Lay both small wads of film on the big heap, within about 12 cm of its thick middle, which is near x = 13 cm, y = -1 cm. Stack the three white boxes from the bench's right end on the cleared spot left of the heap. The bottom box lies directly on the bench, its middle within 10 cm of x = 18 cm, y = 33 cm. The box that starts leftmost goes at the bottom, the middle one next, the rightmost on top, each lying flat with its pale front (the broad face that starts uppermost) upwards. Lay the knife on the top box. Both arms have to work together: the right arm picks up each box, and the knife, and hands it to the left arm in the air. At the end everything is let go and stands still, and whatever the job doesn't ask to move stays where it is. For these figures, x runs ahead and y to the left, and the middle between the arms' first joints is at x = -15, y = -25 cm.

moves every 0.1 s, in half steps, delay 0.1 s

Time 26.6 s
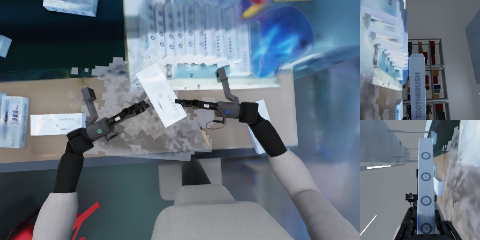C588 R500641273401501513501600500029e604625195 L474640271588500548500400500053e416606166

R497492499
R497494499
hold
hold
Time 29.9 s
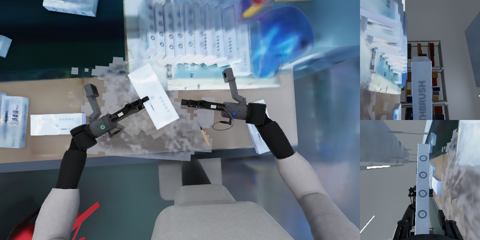C588 R509640272401504516504600503043e611622191 L473639275587499550499400500029e415605167

R602514482524524453500 L358514472488470508490
R594510479527526450500 L359518461484460510490
R592512478527526450500 L362516458483456511490
R592512478525524451500 L364518453480454509490
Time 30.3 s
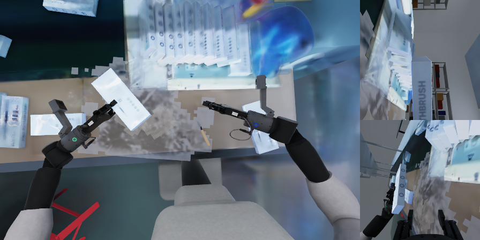C588 R530642271412529537537591517043e627610178 L445640271572507569503400507029e408591158

R594514479524522449500 L363518456480452509490
R596518485521520446500e526436436 L361516456483452511490
R597520486518516445500e516446445 L361512456483452511490
R601522498511510443500 L359510457484452510490e545498437
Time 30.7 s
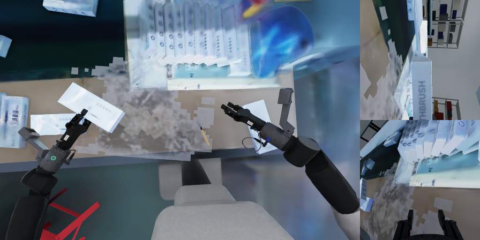C588 R550645270435550557571566523043e635596166 L417643263545521587504402521029e411582144

R601528504504506439500 L362508458484452510490e548510445
R596530519497496437500 L359506461486450509490
R588532526487490441500 L361504463486452509490
R581526537487490445500e520500580 L384524467487464507490e528532490
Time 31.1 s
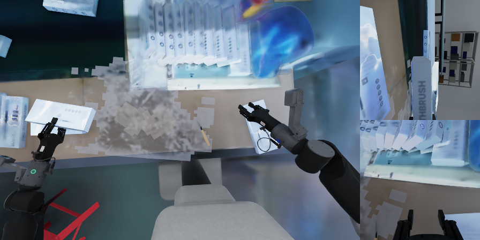C588 R570652271463573557593530522043e640589168 L389645255511533594501406533029e419583135

R573522538487488447500e509510579 L403540473491474505490e525552506
R548512532492492465495 L435540489498484501490
R531502527497496480495 L464538500500494500490
R513500512499498490500 L488524502e505528515
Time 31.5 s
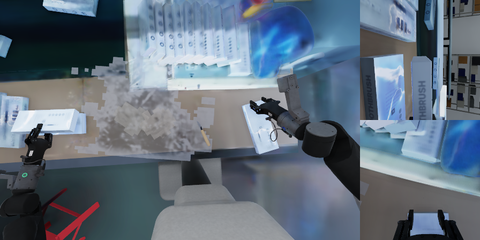C588 R584657277485586548596501527040e642590181 L372653251496538592498407538029e422589135

R504500505 L494508502e510522505
L494498502
L496498499
hold
